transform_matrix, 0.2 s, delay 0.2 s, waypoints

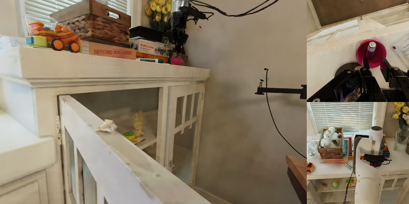R 642 -337 75, 2 -1 -100, 47 89 0, 26. Camera 383 491 -33, 40 -89 -19, -91 -42 5
matrix: -0.885 0.466 0.024 0.642 0.465 0.885 -0.014 -0.337 -0.028 -0.001 -1.000 0.075; gripper: 0.026

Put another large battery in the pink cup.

matrix: -0.827 0.459 0.323 0.665 0.424 0.888 -0.177 -0.333 -0.368 -0.009 -0.930 0.202
